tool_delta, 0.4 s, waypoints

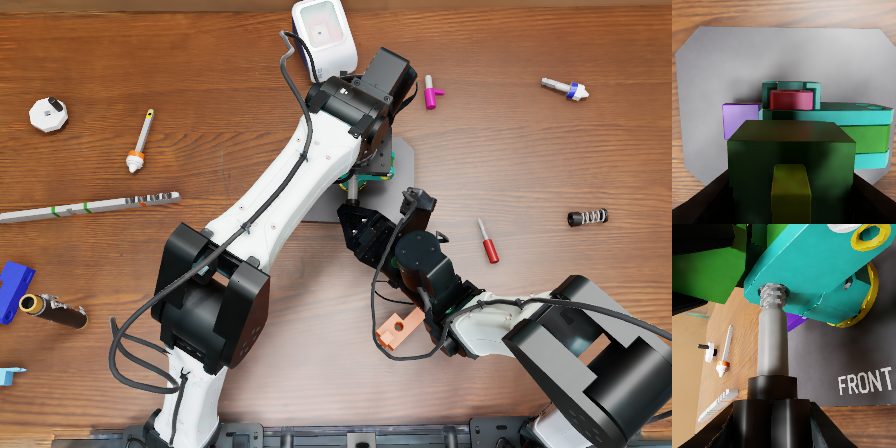R 23 819 282, -59 38 72, 51 86 -4, 31. L 26 776 358, 0 97 25, 100 0 -3, 46. Camera 896, 0 95 31, 100 0 0

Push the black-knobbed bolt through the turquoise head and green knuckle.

R511500511500502499469 L499502500500500500454
